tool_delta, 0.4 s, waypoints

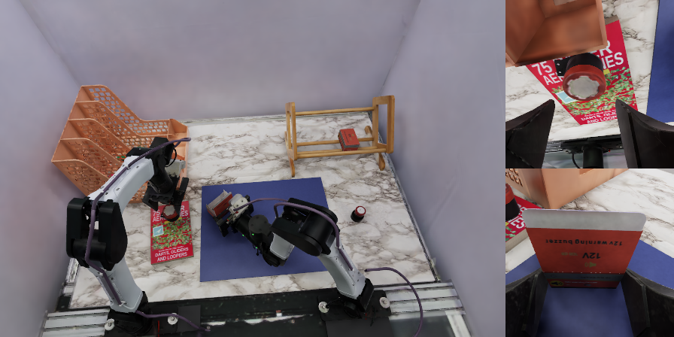R -109 896 441, -71 6 70, 70 -6 71, 82. L -291 851 430, 2 100 7, 99 -1 -16, 71. Camera 934, -1 83 56, 100 2 0

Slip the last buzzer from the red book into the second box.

R490522501489497501488 L502500498500501500501
